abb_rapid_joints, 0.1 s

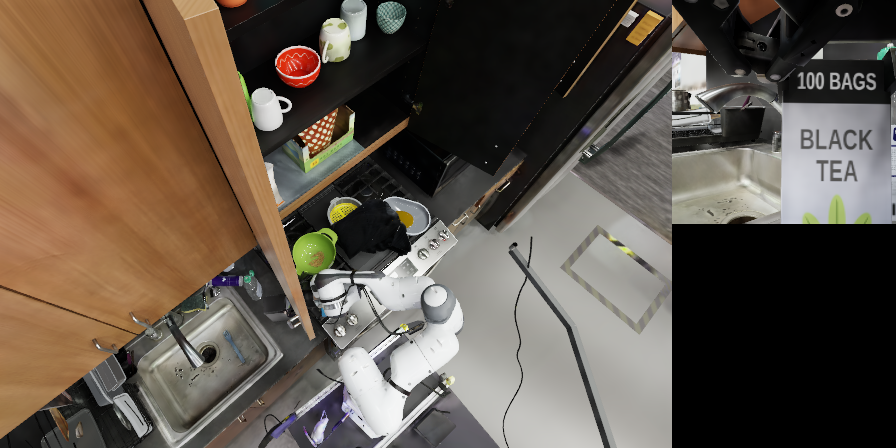R joints 82 -74 -115 -151 37 176 -143, 465 52 296, 53 76 -38, 82 -57 -1, 63. Camera 30 103 1817, 34 -27 -90, -62 -79 0
MoveAbsJ [81.5,-74.1,-115.0,-151.3,37.1,176.0,-143.5], vmax, fine, tool0;
g_MoveTo 63.2;

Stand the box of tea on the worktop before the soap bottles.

MoveAbsJ [82.1,-74.6,-115.8,-150.7,36.7,175.9,-143.8], vmax, fine, tool0;
g_MoveTo 23.0;
